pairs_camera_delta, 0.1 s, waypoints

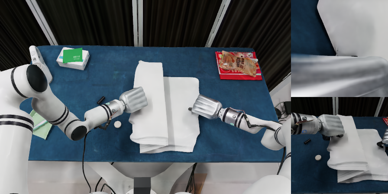R 236 69 913, -11 46 88, -92 -39 8, 9, tips -18 98 106, -36 111 135, -42 82 97, -58 80 90, -63 82 58. L -50 30 856, -9 25 96, 94 -29 16, 8, tips 5 96 111, 22 106 139, 29 82 92, 42 78 76, 60 72 74. Camera 842, 1 -48 -88

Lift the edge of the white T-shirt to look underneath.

R: position x=+1 y=+0 z=+1 rotation rx=+0.1 ry=+0.1 rz=-0.1 grip=-9 thumb thumb_x=+0 thumb_y=+0 thumb_z=+0 index index_x=+0 index_y=+0 index_z=+0 | L: position x=+13 y=+27 z=+47 rotation rx=+0.0 ry=-0.5 rz=+0.6 grip=-8 thumb thumb_x=+0 thumb_y=+0 thumb_z=+0 index index_x=+0 index_y=+0 index_z=+0
